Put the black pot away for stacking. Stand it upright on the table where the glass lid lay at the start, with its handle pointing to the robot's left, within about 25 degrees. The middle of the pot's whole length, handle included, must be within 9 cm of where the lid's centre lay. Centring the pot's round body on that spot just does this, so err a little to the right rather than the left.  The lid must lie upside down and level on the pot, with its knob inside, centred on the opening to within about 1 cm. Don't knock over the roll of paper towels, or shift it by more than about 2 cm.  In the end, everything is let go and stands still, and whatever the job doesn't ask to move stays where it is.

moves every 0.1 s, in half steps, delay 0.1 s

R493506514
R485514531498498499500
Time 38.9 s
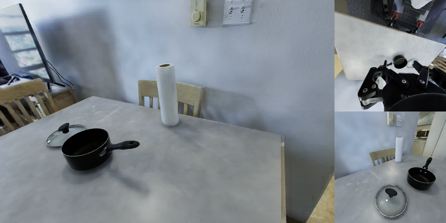C528 R431526299490595529406482529088e345448205

R472524554496496499500
R464532576495496496500
R462536590495496496500
R460540594495496496500
R463540593494498498500
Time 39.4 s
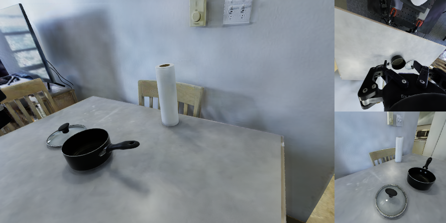C528 R426530308491596526404484525088e348446207

R463540593494498498500
R475530570
R475532572494500498500
R473532575494500498500
R467534586495498496500
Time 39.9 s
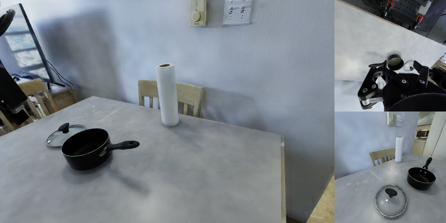C528 R419536320491597523404486522088e354441213

R475526572
R475528576496498499500
R476528581496498499500
R470530591494498498500
R477524577
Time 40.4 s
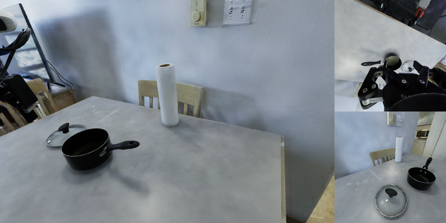C528 R412542332492598520403488519088e359437223

R475526582494500498500
R476528587494500498500
R470532596495498496500
R476526581
R473530582496500499500
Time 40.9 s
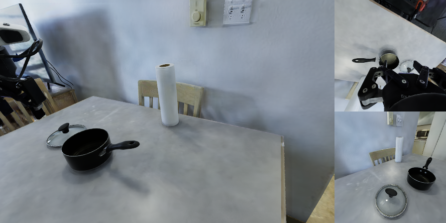C528 R406547344493598516402491516088e364434235

R472530585496500499500
R468532597496498499500
R475526582
R472530585496500499500
R471534587494500498500
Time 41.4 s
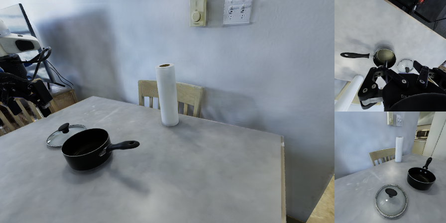C528 R400553356494599513401492513088e367433249

R466536596495498496500
R472528584
R472532585497500497500
R470534589497500497500
R466536596497498497500
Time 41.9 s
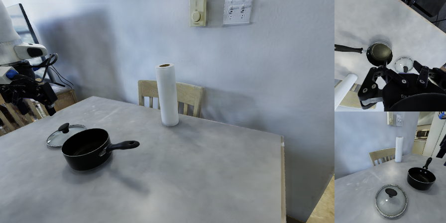C528 R395558366495599510401494511088e368433261

R473528582
R472532584497498497500
R471534587495498496500
R468536597495498496500
R474530580495498496500
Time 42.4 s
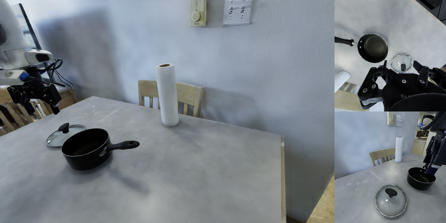C528 R389563378495600507400495508088e368437274

R473532582495498496500
R473532582493498495500
R468534590492498493500
R474526574493498495500
R473528571491498495500
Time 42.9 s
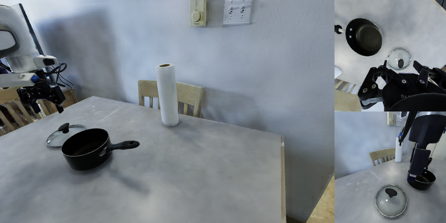C528 R382569393497600506400496505088e368443288

R477526564491498495500
R480522563491498495500
R479520558493498495500
R484516552493500495500
R488512540495500496500
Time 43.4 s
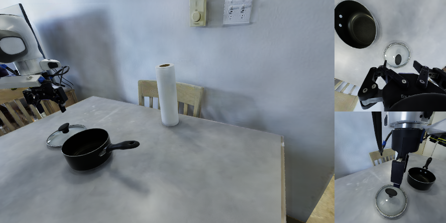C528 R377574402498600503400498502088e367449298

R492508533495502496500
R492506529495502496500
R493504527495502496500
R491504525495500496500
R491506525495500496500
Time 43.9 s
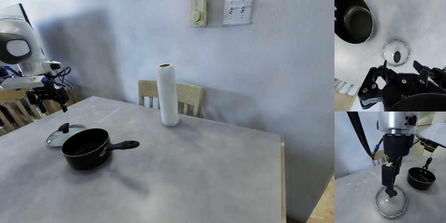C528 R375576407498600502400498502088e367452302

R492506523495500496500
R495502520495502496500
R497500514
R500498511
R501496509
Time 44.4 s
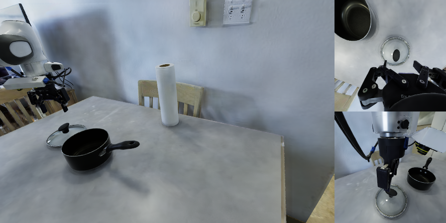C528 R374578410499600502400499501088e366454304

R500496506
R500496506
R500498506
R499500504
hold
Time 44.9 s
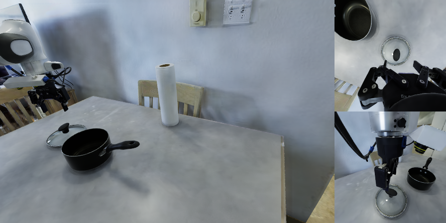C528 R374577410500600500400500502088e366455305

hold
hold
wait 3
R501508498
R501520498
R503548499500502500485
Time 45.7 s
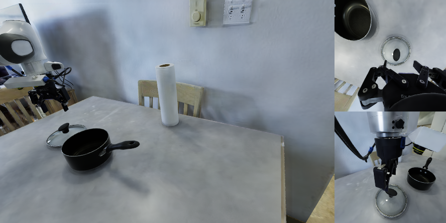C528 R374578411500600500400500502088e366456306

R503576499502504501485
R505594504502506501478
R506602508504506501489
R505590510506506502489
R504574512506504500500
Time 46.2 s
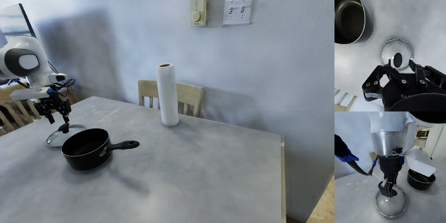C528 R374591409500600497400501504064e366460310

R504550514508504501500
R503532516508502501500
R503514516508502503460
R504506514506502502460
R504502514506502502460
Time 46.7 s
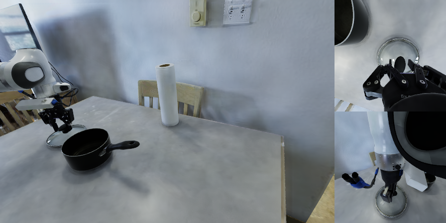C528 R374599409501600497400501505054e366465314

R502502511506502502460
R503502510506502502462
R503502510506502502464
R503502510506502502464
R502502507506502502464
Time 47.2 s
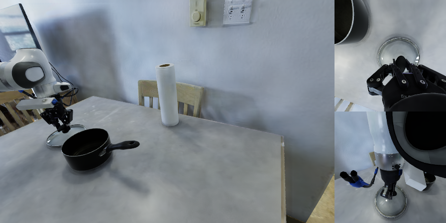C528 R374599409501600498400501505036e366465314

R501502504
hold
R499504497
R499504496
R500492494
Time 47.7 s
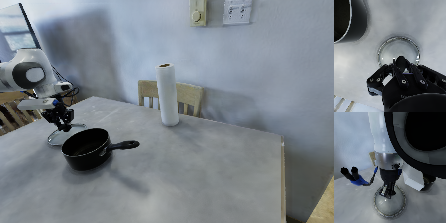C528 R375599411500600500400500507036e366464314

R501482492
R509454475495500490490
R518424460493500483490
R534398434488502468490
R543374409484506456490
R542386398480508448490
R539406395481510446490
R539438403481510446490
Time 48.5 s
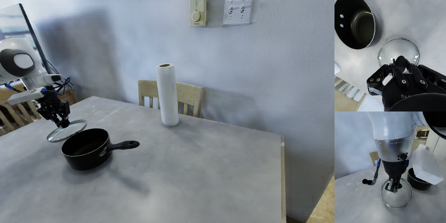C528 R381588403519598494402520507036e361458308

R539460414482510449490
R536472434485510459490
R534472446488508462490
R534472457491508467490
R534472463491506467490
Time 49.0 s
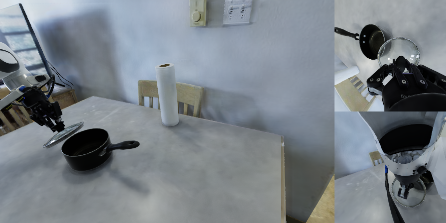C528 R384586392539591485409541508036e355455305

R532472469492506469490
R529472472491504471490
R528472476493504472490
R528472476493504472490
R526470480494504475490
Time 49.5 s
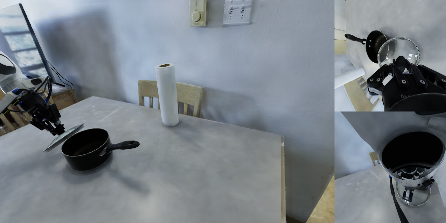C528 R387587387550584481415552508036e352456305

R524468485495504479490
R521466488496504482490
R522464493497502484490
R520464497499502485490
R518464496498502487490
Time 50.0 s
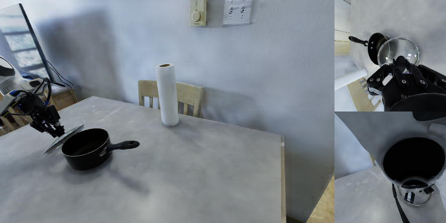C528 R388587385553582479417556508036e350457306

R517464495498502487490
R512468496498502489490
R507474498498502493490
R503482499
R503488499
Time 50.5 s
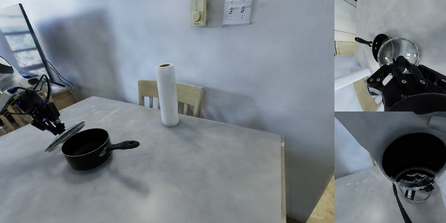C528 R390584385558579478421561508036e349457305

R503496497
hold
R499504497
R499504497
R499504497
R499504497
R499504497
R499504497
R499504497
R499504497
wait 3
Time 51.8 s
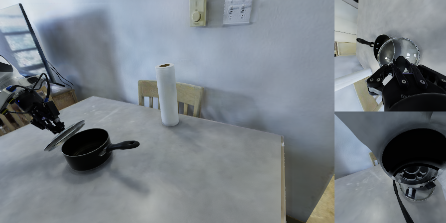C528 R390583384558578477421561508036e350456305

hold
R501508498
R504514495
R508524490
R510536489501498498490
R509536493
R506534500
R504526506504500499522
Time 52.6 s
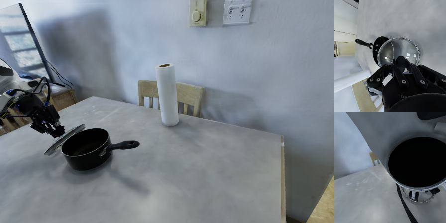C528 R391586381558578476421561507036e350456305

R505518510504500499522
R504512512504500499522
R504512512504502499515
R504512512504502499506
R502512511
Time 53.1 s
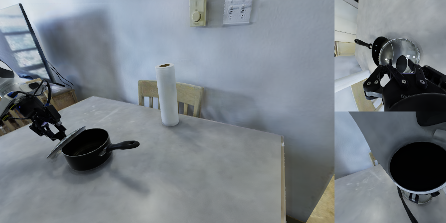C528 R391587381558578476421561506058e350457306

R502512511
R501512509
R502510507
R501508504
R501504504
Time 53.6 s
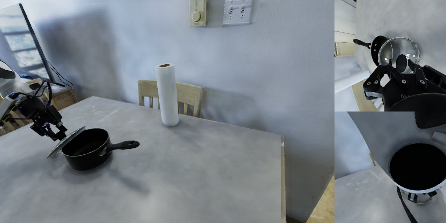C528 R391588381558578477421561508059e350457306

hold
R492488506501500503500
R483474507502500505500
R478454507507502515500
R478436503510504527500
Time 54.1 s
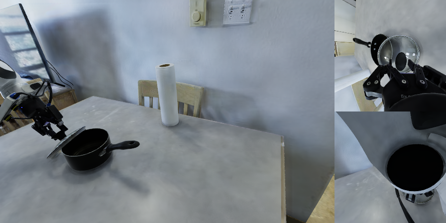C528 R391588383558578478421561509059e350457306

R495426490513508541500
R517424476516508550500
R535428461516508557500
R541434451517508559500
R537440449519506560500
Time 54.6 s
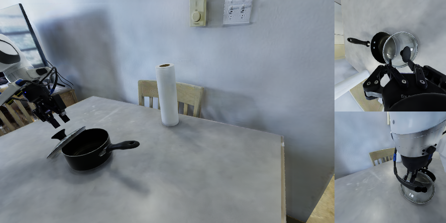C528 R395578386539590484411542520059e358450299

R530442451521504560500
R523456453522504559500
R520468456522504557500
R518484460523504555500
R517496464525504556500
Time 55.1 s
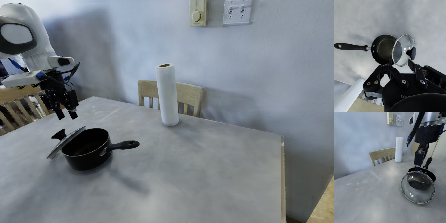C528 R406570381505600494405507530059e369443289

R518502466526502554496
R518504473525502549500
R508502477520500539500
R500500481516500533500
R493500485513498530500
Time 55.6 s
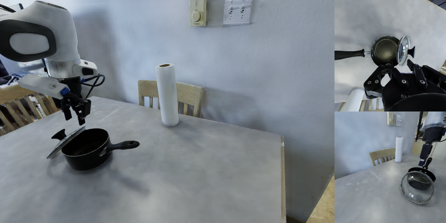C528 R414571377477597508409476534055e376442286

R489500488511498529500
R493500491511498527500
R493498495510496525500
R494496498510496525500
R496496501510498525500
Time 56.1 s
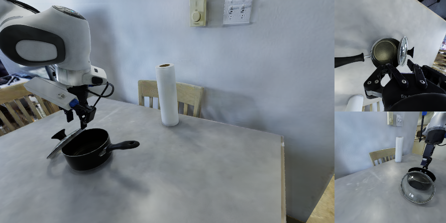C528 R415572374466593513414464535055e379443286

R494496504510498520500
R492494506507496515500
R487492508507494511500
R482490509506494508500
R480490508506494508500
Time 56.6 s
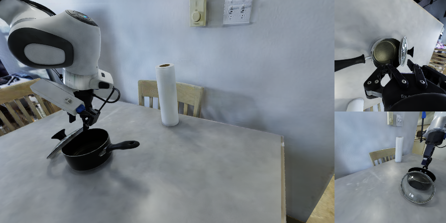C528 R417573373460590515417457535055e382444287

R481490506506494508500
R486492504506496506500
R493496502503498503500
hold
hold
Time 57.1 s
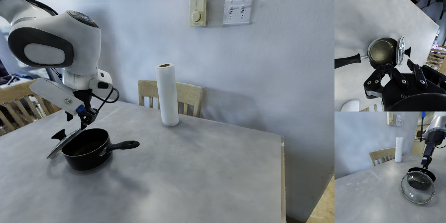C528 R415572374456588517418453532055e382444287

hold
hold
R498504499502498507500
R496510501504498512500
R492526506510494525500
R490542509513492536500
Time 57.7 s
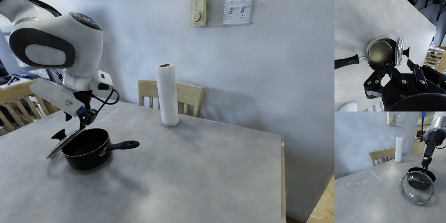C528 R414572374452586518419449530055e383445288

R487554512514490539500
R486562516512492538500
R480562520508494526500
R473558522504496514500
R472544520500496506500
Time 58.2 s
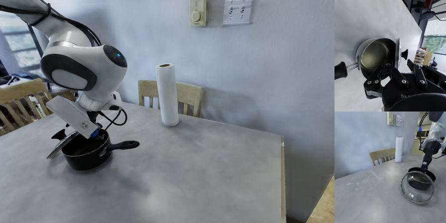C528 R411580375434572522432430522055e391452295

R473530516
R485516512500498500460
R495510507499500497460
R501506504499500497460
R501506503499500497460
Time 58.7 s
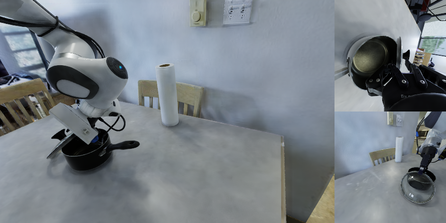C528 R407584377431570521434428521036e392456298

R501508503499500497469
R502508501499500497479
R502508501499500497479
R502508501499500497480
R502508501
R502508501
R502508501
R502508501
R495500502
R489490502
R474470508
